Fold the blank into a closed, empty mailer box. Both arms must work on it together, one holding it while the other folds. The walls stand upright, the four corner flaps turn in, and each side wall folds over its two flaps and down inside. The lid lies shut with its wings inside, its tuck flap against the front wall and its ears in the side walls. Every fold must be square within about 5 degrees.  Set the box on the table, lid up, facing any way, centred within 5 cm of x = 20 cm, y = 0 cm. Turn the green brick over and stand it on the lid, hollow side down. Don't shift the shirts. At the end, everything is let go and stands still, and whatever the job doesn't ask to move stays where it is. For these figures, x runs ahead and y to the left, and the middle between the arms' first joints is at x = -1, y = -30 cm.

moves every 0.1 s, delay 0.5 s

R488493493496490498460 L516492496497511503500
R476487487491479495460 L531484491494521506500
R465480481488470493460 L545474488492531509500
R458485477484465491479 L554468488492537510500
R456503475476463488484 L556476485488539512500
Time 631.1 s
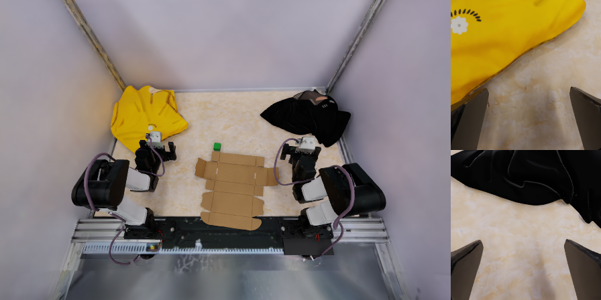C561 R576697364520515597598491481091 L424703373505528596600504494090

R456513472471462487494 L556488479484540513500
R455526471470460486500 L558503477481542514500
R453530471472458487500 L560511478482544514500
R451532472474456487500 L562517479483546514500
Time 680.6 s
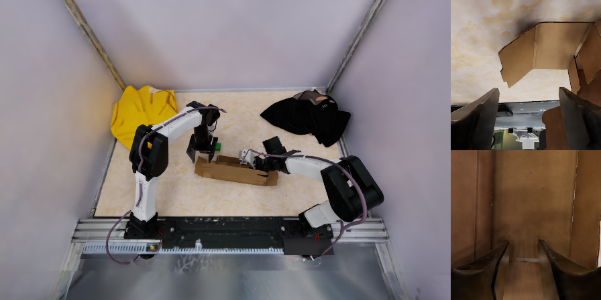C561 R522714336430572507511501599033 L470703349496598481599501485065

R516519485493503492500 L496494500
R517519486493503491500 L497497501
R516520485493503491500
R516519485493503491500 L499502500
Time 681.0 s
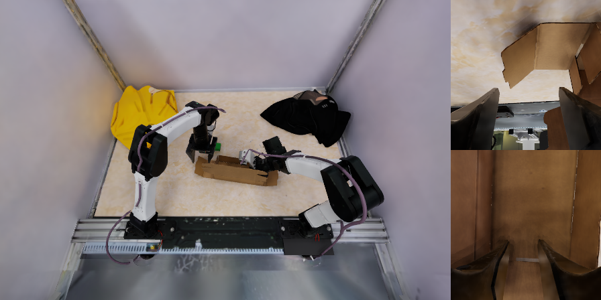C561 R522714336430572507511501599033 L470703349497598481599500485065

R516519485493503491500 L499502499
R517519486493504491500 L499502500
R517519486493503491500
R516519485493503491500
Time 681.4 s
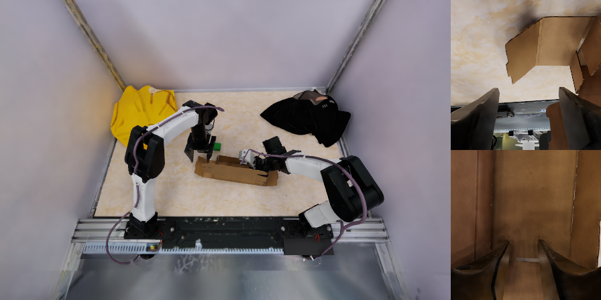C561 R522714336430572507511501599033 L469701349498599483599500486065

R516519485493503491500
R516519486493503492500 L499503499499500500490
R516519485493503492500 L498505499499500500490
R516519485493503491500 L497506498499501500493
R516519485493503491500 L497506498
R516519485493503491500 L499511499
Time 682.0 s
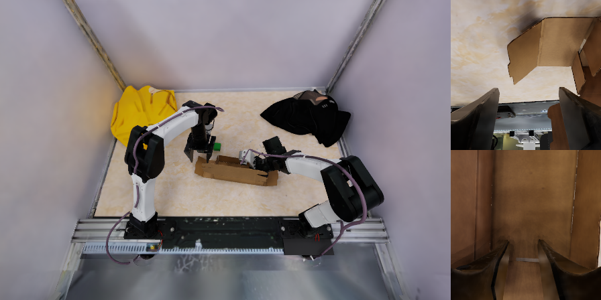C561 R522714336430572507511501599033 L468701349497599484599500485065

R516519486493503492500 L500516500
R517519485493503492500 L501520502
R516519485493503491500 L502523502
R516519485493503491500 L502525503
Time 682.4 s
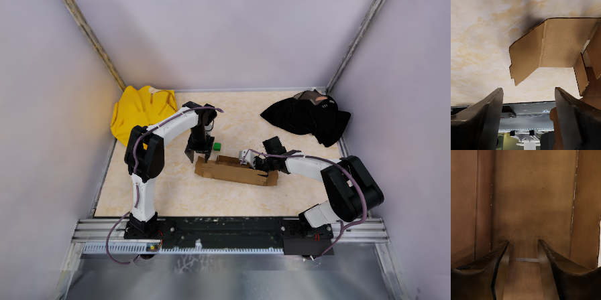C561 R522714336430572507511501599033 L468702349497598483599500485056

R516519486493503492500 L502527502
R516519485493503491500 L504522502500499500489
R516519485493503491500 L507517501499499500489
R516519485493503491500 L506511501499499500491
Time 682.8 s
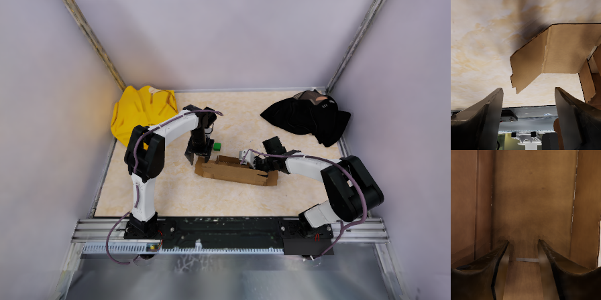C561 R522714336430572507511501599033 L467706348497598483599500484056

R516519486493503492500 L505509500
R517519486493503492500 L506505498498500501492
R516519485493503491500 L508501498498500501493
R516519485493503491500 L509499497498500501486
